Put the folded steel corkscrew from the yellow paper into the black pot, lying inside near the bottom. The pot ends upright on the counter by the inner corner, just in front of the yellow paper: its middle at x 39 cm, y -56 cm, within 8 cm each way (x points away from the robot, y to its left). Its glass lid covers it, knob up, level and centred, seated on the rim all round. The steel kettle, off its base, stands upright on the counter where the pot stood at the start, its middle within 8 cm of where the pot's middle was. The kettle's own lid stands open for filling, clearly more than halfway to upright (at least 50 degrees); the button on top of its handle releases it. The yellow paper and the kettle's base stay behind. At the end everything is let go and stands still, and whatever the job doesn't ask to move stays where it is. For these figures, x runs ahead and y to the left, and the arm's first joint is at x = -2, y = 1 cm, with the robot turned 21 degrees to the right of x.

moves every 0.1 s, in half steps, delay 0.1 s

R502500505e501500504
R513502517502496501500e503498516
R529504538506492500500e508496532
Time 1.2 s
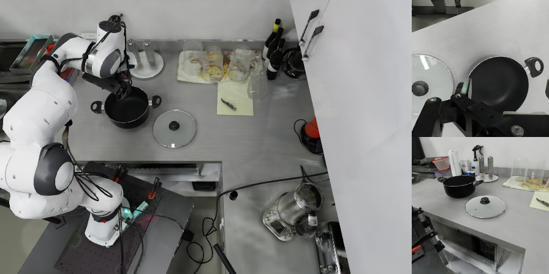C563 R403730418474596495409478536087e395647306

R552506565511486500500e514496556
R575510590515480499500e522496582
R598516613518474498500e533498605
R620526629520470496500e543504625
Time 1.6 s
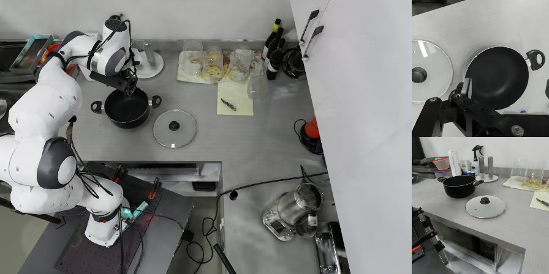C563 R411732427475597500407476526087e397647313

R642536641523466495500e552514641
R660550647523462493500e564524651
R679564649523460489500e574538657
R695578646524458487500e586552659
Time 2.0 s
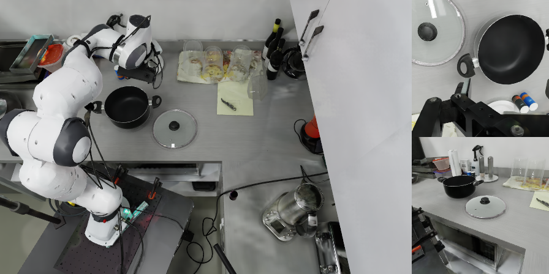C563 R432738445478597508403477507087e405649330

R707590640524456485500e596568656
R718604629523454483500e603584648
R722614616522452480500e609598638
R725624602521452478500e611612624
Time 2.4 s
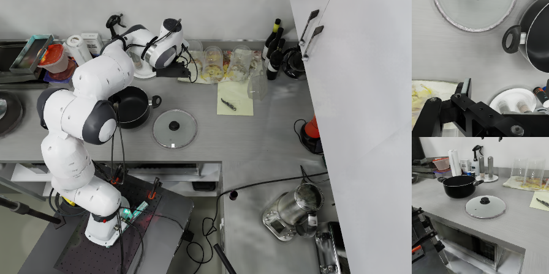C563 R463754461484598515402487483087e417658350

R725630585519454475500e612622609
R720634566518454472500e609628593
R712634549516456472500e605632577
R698632533514458473500e597632561
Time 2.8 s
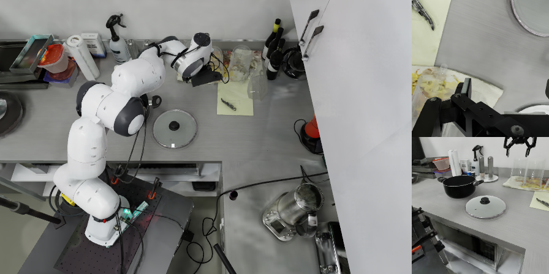C563 R496775468492597521408501461087e432673363

R682624519511460474500e587630549
R662614510509464474500e576624537
R640598506508468477500e563612526
R614580506507474479500e550596520
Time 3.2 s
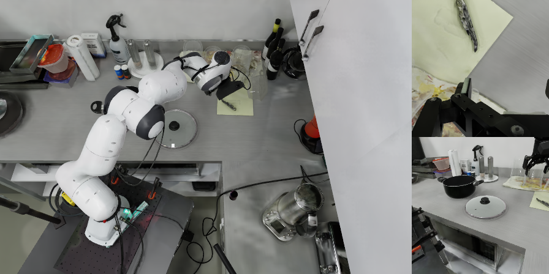C563 R520794466499597524417513446087e444689369

R591560506506480483500e538580513
R564536510505486487500e526558509
R540516514503490491500e514538507
R524500515503494492500
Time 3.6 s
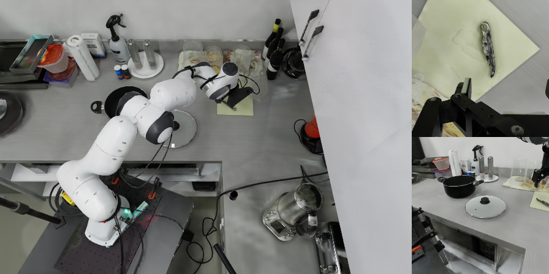C563 R529803465503597525422518440087e449697370

R516494514502496494500
R515492512501496496500
R513496511
R512498508
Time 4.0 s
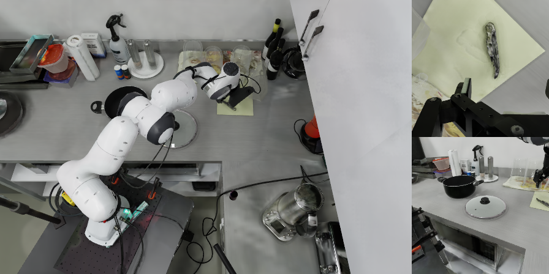C563 R530802466504597526423519439087e449699370

R509500505
R506502502
hold
hold
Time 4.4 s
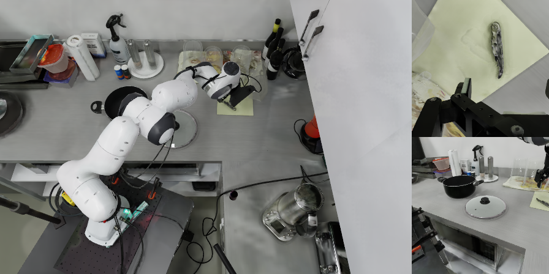C563 R532802467505596526424520439087e449700371

hold
R499498497
R499498497
hold
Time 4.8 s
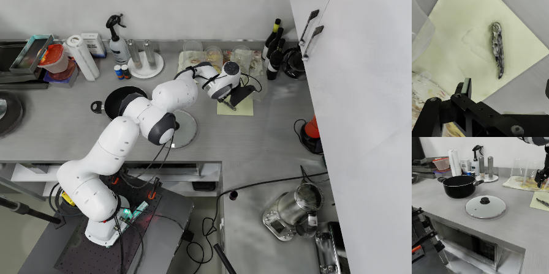C563 R532802467505597526424520438087e450701371

hold
hold
R506526508501500498460
R510554518503500499460
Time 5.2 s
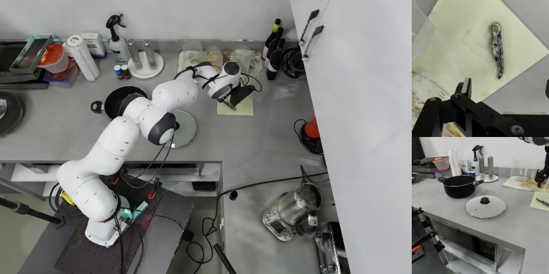C563 R532802467504597526424520438084e450702371

R515580529503500497460
R515570529503502497471
R517574531503502497480
R518566534506502496491
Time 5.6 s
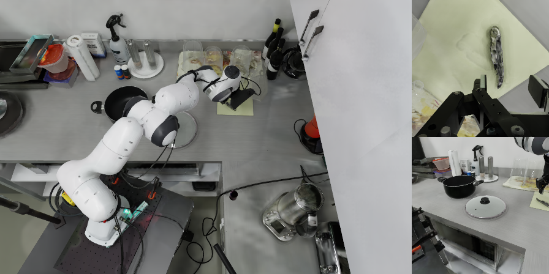C563 R532813468504597525424519438045e451710373

R517560536506502496500
R516554533506502496500
R514546532506502496500
R510532527504502495500
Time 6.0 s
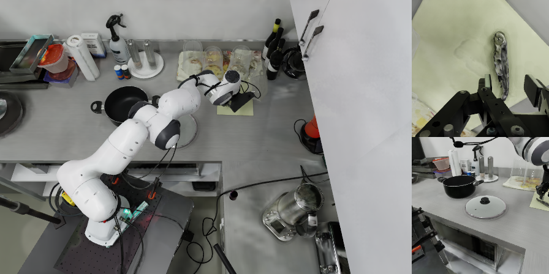C563 R534822470504597525424520438044e452719374

R507526523
R504520520
R502518518
R501520515
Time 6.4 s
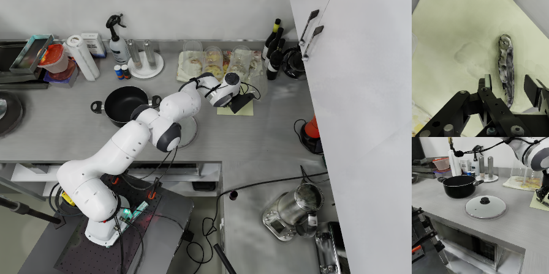C563 R535825471505596526425521438044e453724374

R500520513
R500522513
R500516511
R500510511
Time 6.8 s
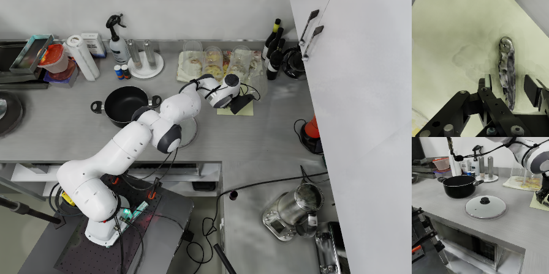C563 R535828472506596526425521438044e453728375

R499504510
R499502510
R499500510
R499500510
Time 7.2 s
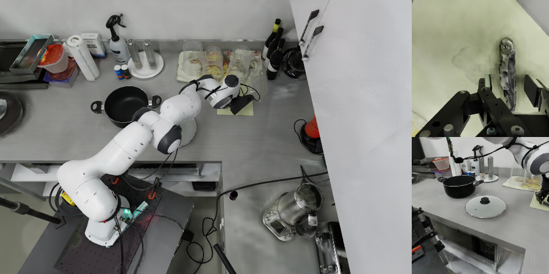C563 R535829472506596526425521438044e452729375

R497502508
R499502504
hold
hold
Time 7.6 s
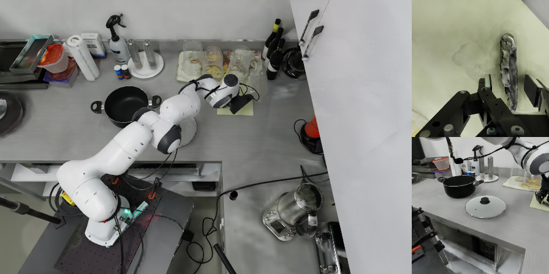C563 R535829473506596526424521439044e452730375

hold
hold
hold
hold
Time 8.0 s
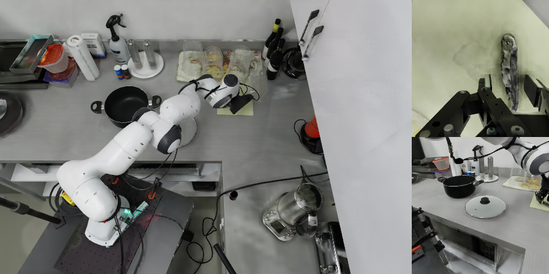C563 R535829473506596527424522439044e452730375

hold
hold
R501500498499500502460
R501500498499500502460
R501500498499500502460
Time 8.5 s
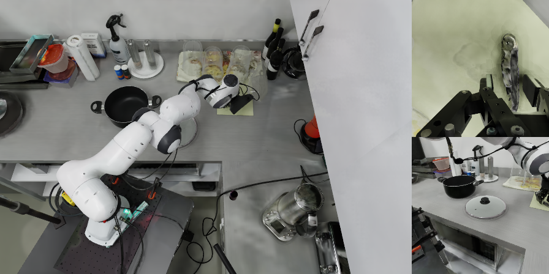C563 R535829473507596527424522439031e452730375

R501500498500500500469
R500500500500500500478
R500500500500500500481
R500500500500500500481
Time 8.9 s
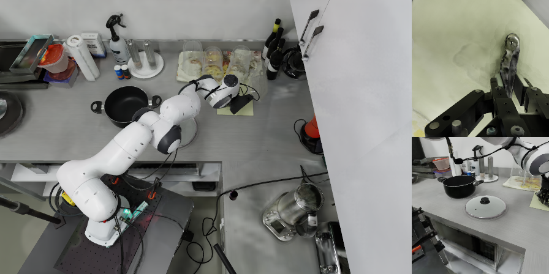C563 R535829473507596527424522439019e452729375

R500500500500500500481
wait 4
R500452500
R500404500
R498406499
R492426493
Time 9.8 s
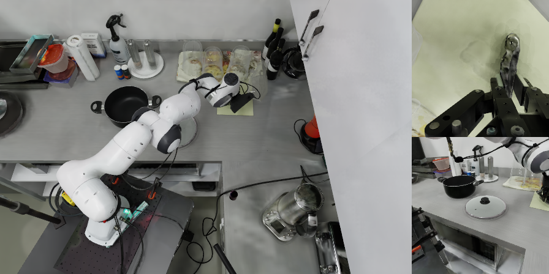C563 R537822475508595529424525440019e452727375

R484460484496500505490
R482486479495500507490
R482498479496500505490
R483500481496500505490
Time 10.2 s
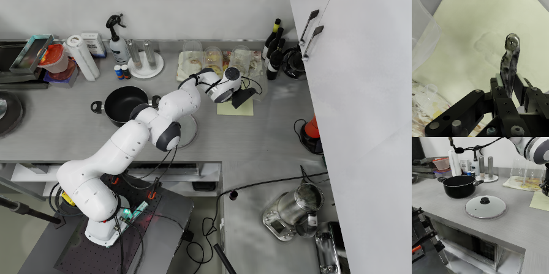C563 R537817475508595529424525440019e452722375

R483502483496500505490
R485508488
R488512492
R491512495
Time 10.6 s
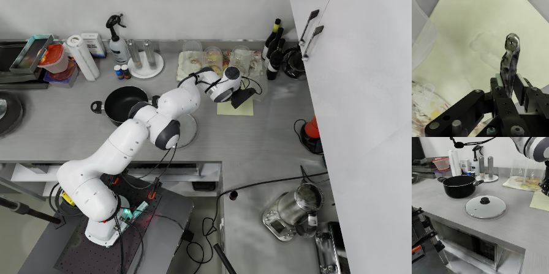C563 R536816473507596527424523439019e452719374

R496508501
R499504504
R502498507
R502498507
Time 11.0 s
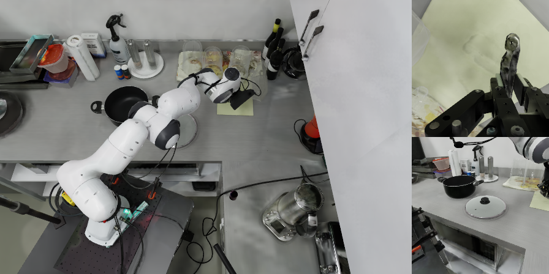C563 R535817473506596526424521439019e452718374

R502498507
R502498505
R502498505
R502500505
R502500505
R502500505
R502500505
R501502503
R501504503
R502504501
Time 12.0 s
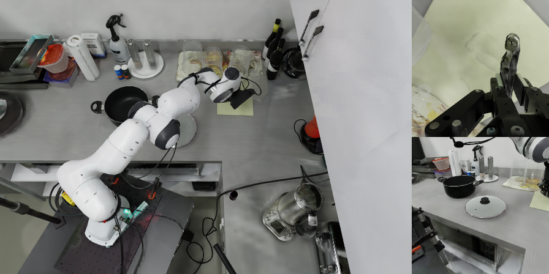C563 R535816473506596527423522440019e451718375

R502504501
R473496497497508501490
R445486494495516502490
R419476489492524504490
R426472481490522503490
R421462470490524505490
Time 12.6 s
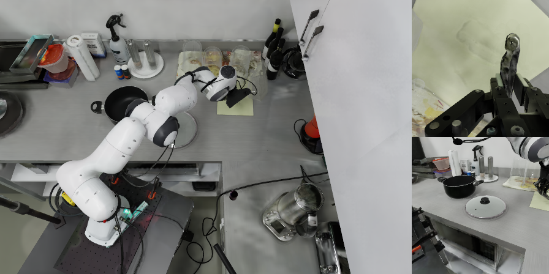C563 R527816476506596526419520445019e448713376

R419458459488528504490
R413458453488532504490
R427464453490526503490
R421464453490528503490
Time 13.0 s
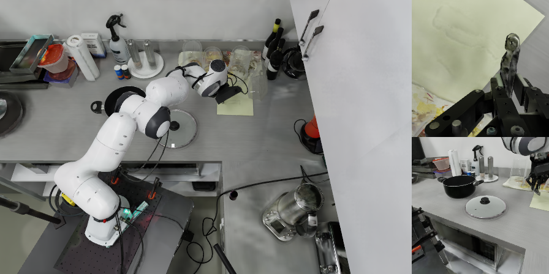C563 R516811476506598521413515454019e442703378

R418462450490530505490
R410460449490532505490
R425464455490526503490
R422462456490526503490
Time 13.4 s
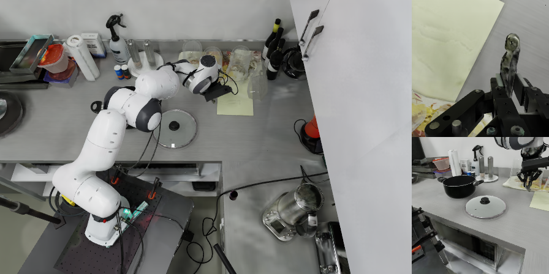C563 R506808474505598517408511463019e436695378

R418462455490530503490
R411460452490532505490
R425466455490526503490
R423464454490526503490
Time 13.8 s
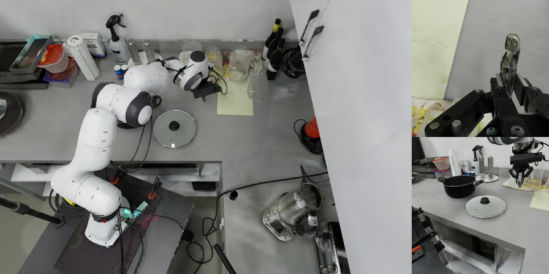C563 R493804473505599513403508476019e428687378

R420462451488528504490
R412460448487532506490
R426464451488526504490
R424464452490526503490
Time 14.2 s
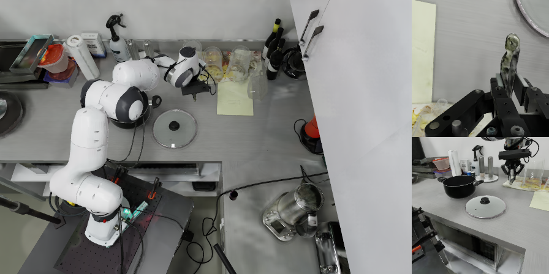C563 R481800472503600509401504488019e421682377

R420466449490526503490
R412466448489530502490
R429470450489524502490
R426470451489524500490
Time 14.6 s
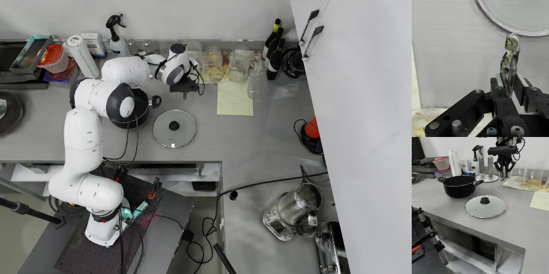C563 R469797471501600506400501500019e415677375

R424472450491526501490
R417472448489528500490
R433476449492522499490
R431476450492522499490
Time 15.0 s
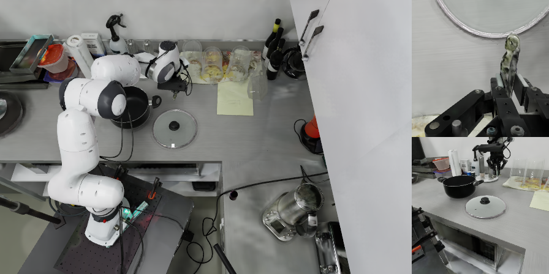C563 R456794469499600504401499512019e410673373

R427478449492524499490
R419480448492526499490
R434482452492520497490
R431482450493520495490
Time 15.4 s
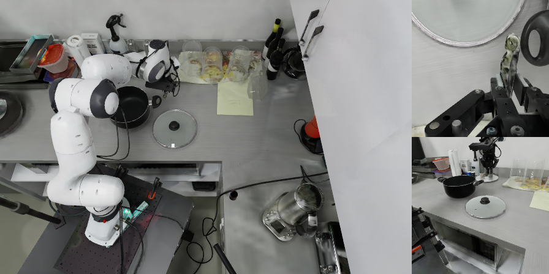C563 R446793468498600503402498521019e406670371

R428484452495522496490
R422486451495526496490
R437488455497520497490
R437488457498520495490
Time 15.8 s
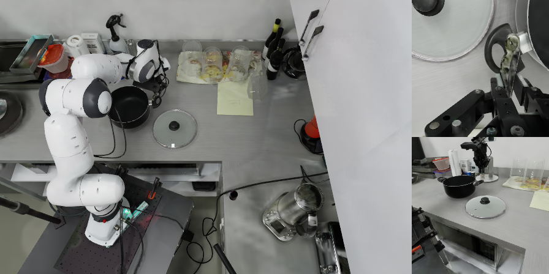C563 R431792466497600500405497533019e401667368

R434490458498522493490
R425490459498524493490
R441490462500520494490
R439490462500520494490
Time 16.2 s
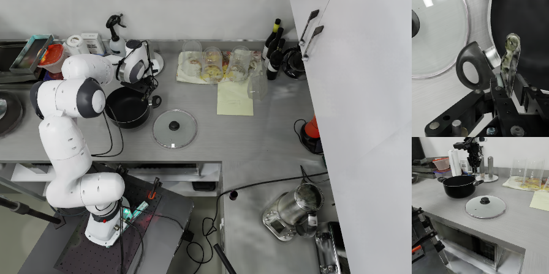C563 R419792464497600499409498542019e397664366

R437490461500522494490
R429490460500524494490
R443490463502520494490
R443504463502518494490
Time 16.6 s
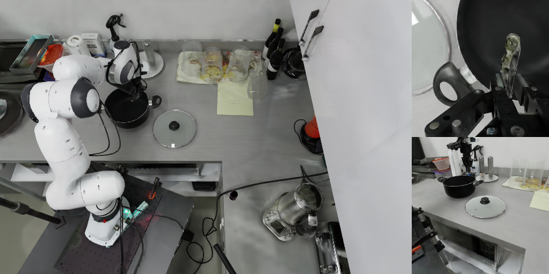C563 R407792462498600499414498551019e393663364

R445518464502520494490
R439530464499520496490
R454524467499516496490
R469546474499512496490
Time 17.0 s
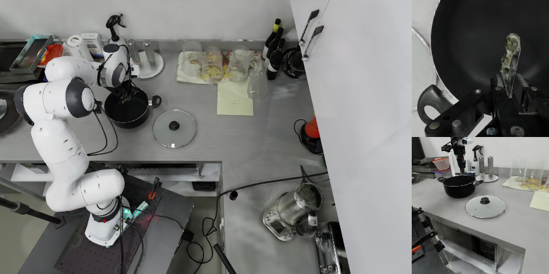C563 R397795460498600499419499558019e390663363

R481566481501508496490
R487588483501508496490
R491578484501506496490
R492582487
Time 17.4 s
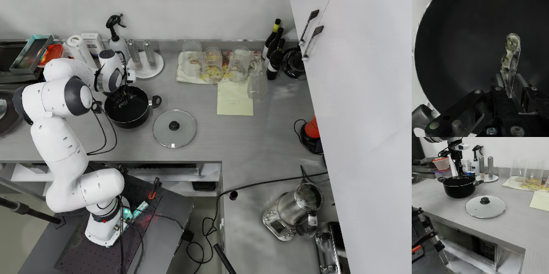C563 R393804458499600500420500560019e387666366

R493576489
R494572492
R496564492
R499554496
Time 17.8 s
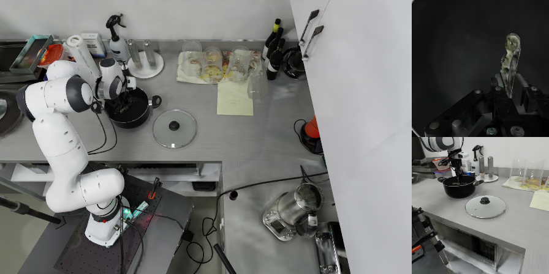C563 R392815457500600500420501561019e385671371

R503536499
R504528501
R504524501
R504524501
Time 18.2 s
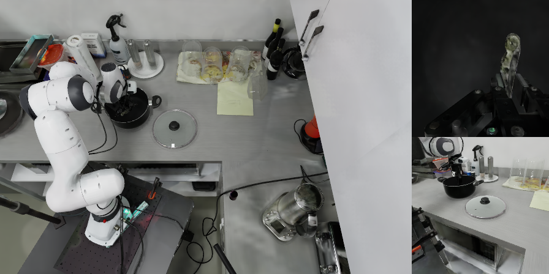C563 R392820457501600499421501561019e384673374

R502524501
R502524501
R503524499
R504522499
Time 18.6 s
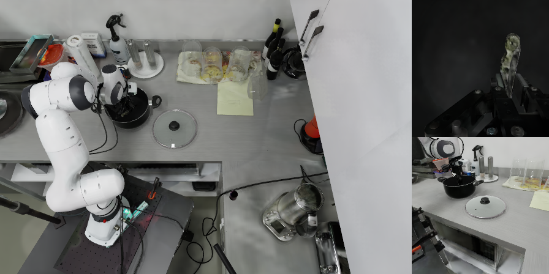C563 R392823457501600500421501562019e384675376

R504516499
R504510499
R504506499
R503504499
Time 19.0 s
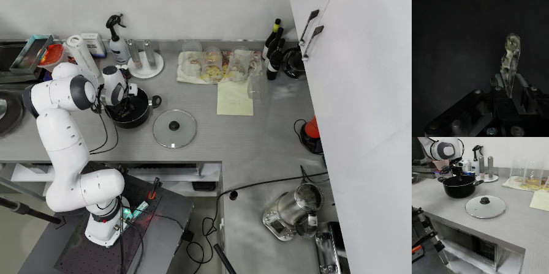C563 R392824457501600500421501562019e384677377

R503502499
hold
hold
hold
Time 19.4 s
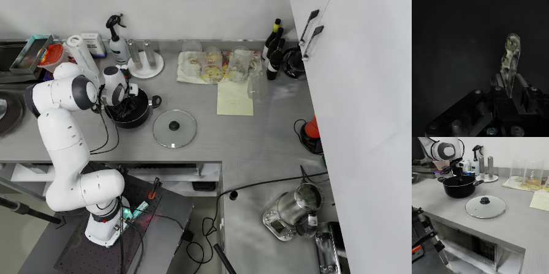C563 R392825457500600500421500561019e385677377

hold
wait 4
R501500496500500500529
R501500496500500500529
R501500498500500500529
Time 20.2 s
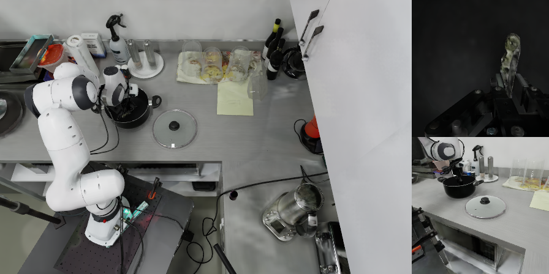C563 R392825457500600500421500561027e385677377

R501500498500500500521
R501498498500500500511
hold
hold
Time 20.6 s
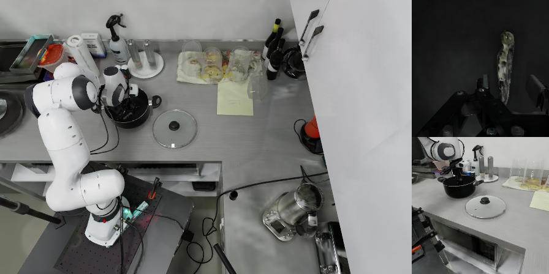C563 R392825457500600500421500561048e385676377

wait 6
R494454504
R486410510
R478370515
R470346513
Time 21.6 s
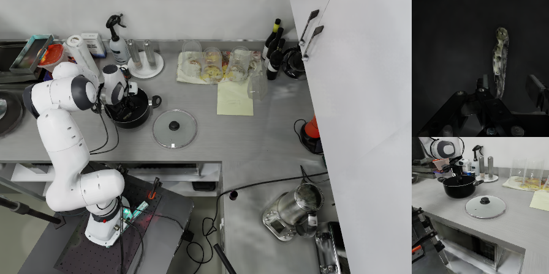C563 R391820459499600502421498561048e385674375

R451354525
R435374541495502496500
R438418544494504494500
R451458542494504492500
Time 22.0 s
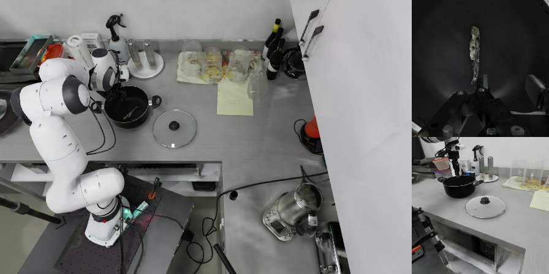C563 R381797464496600502420495560048e384666366

R468488536494504492500
R482502532495504490500
R489506530495504490500
R490506528495504490500
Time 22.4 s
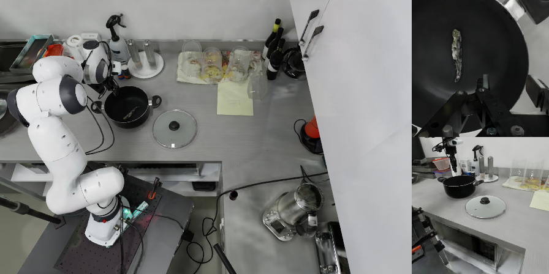C563 R375794468496600502420495560048e383666366

R491506526495504490500
R491504525495502490500
R491504525494502492500
R491504525494504492500
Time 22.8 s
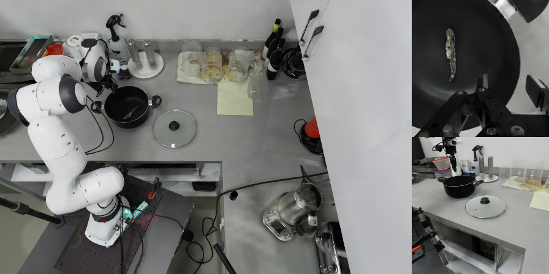C563 R373793470496600502420496560048e382667367

R495506520494504492500
R498508516494504492500
R500508513494504492500
R500508511496504492500
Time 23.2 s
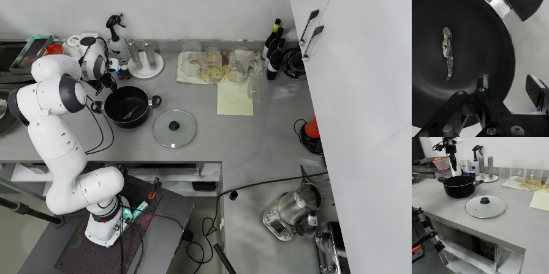C563 R372793471496600502420496560048e381668368

R500508511497504490500
R500508511496502492500
R501506509496502492500
R502506507498502495500
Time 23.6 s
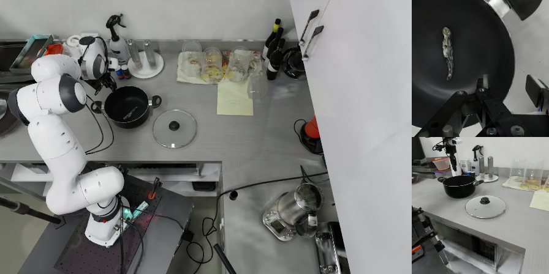C563 R372793472498600500421498561048e380669368

R504504506
R506500502
R504498499
R503496499
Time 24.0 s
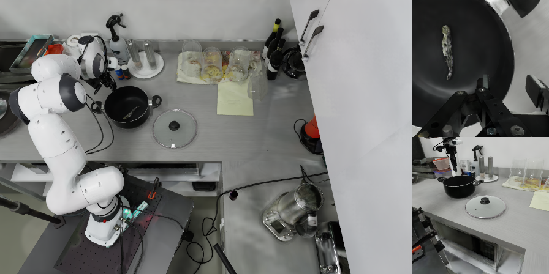C563 R372794473500600500421500562048e380670369

R501496498
R499498497
R499498496
R499498496
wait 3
R488524504
R477552511
R469568517
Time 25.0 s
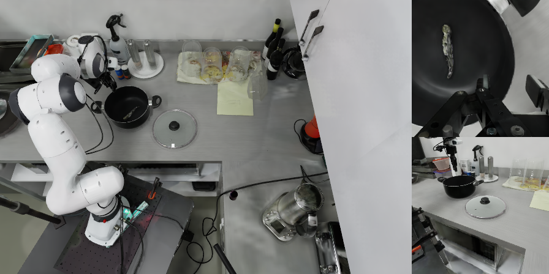C563 R372795472500600499421501562048e379671370

R471580522
R476578526
R483570526
R486550523505502504500
